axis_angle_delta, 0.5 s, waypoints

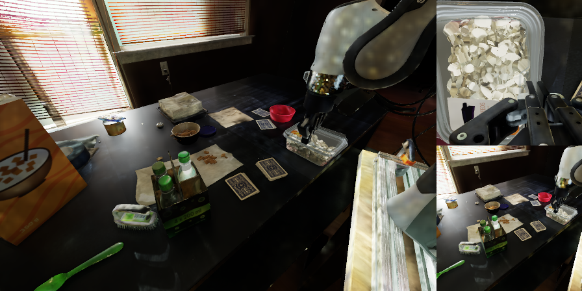R 294 -107 84, -1 -3 -100, 28 96 -3, 7. Camera 256 426 412, 48 -64 -60, -81 -58 -4

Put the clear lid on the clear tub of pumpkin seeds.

position: 0.0 0.0 0.1; rotation: -0.06 -0.54 -0.84 0.2; gripper: 2.0
